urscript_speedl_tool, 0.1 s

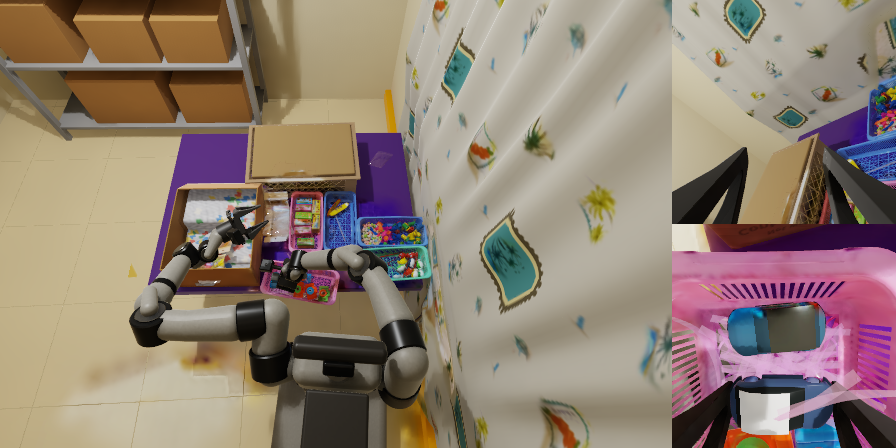R -162 1303 463, -29 96 5, 20 1 98, 66. L -209 968 552, 88 -8 48, 38 73 -57, 52. Camera 1329, 2 88 48, 100 -2 0

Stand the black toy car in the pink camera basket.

speedl(in_tool([-0.005, 0.007, 0.015, 0.00, 0.00, 0.00]), a=5) # right
rq_move(99) # right
speedl(in_tool([0.000, 0.000, 0.000, 0.00, 0.00, 0.00]), a=5) # left
rq_move(106) # left
